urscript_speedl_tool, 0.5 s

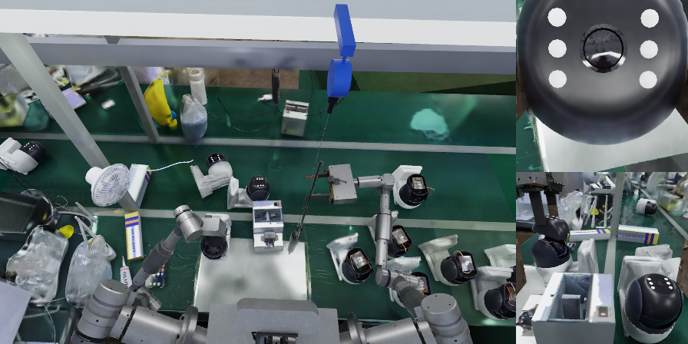R 211 1061 632, -99 10 -4, -4 -6 100, 78. L -165 1156 471, 20 97 15, 98 -19 -11, 73. Camera 1376, 0 83 55, 100 -1 0

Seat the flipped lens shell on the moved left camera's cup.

speedl(in_tool([-0.036, -0.119, -0.160, -0.54, -0.54, 0.43]), a=5) # right
rq_move(0) # right
speedl(in_tool([-0.013, -0.020, 0.020, 0.01, 0.00, -0.03]), a=5) # left
rq_move(52) # left
